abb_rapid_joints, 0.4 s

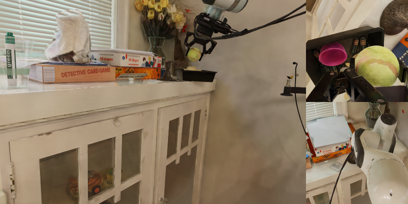R joints -26 26 -16 -86 18 134 21, 627 -480 115, 38 -17 -91, 88 37 29, 64. Camera 390 487 80, 40 -90 -19, -91 -41 6
MoveAbsJ [-25.9,26.1,-15.9,-85.9,18.5,134.4,20.9], vmax, fine, tool0;
g_MoveTo 63.6;

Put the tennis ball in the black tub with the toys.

MoveAbsJ [-25.9,28.5,-16.2,-82.5,18.5,134.0,21.0], vmax, fine, tool0;
g_MoveTo 23.1;
